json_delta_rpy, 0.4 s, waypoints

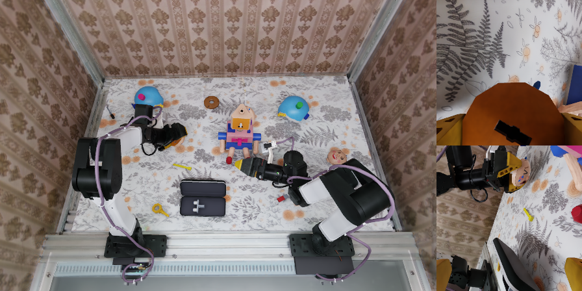R 243 -52 116, 34 92 -18, 33 -30 -89, 91. L 391 188 54, 35 -56 -75, 15 -76 64, 70. Camera -154 6 958, 49 2 -87, 0 -100 -3

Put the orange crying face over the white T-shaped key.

{"right": {"position": {"x": 6.8, "y": 3.4, "z": 11.3}, "rotation": {"roll": 2.3, "pitch": -2.3, "yaw": -1.8}}, "left": {"position": {"x": -12.9, "y": -66.0, "z": 28.5}, "rotation": {"roll": -14.7, "pitch": 2.5, "yaw": -2.8}, "grip": 0.31}}
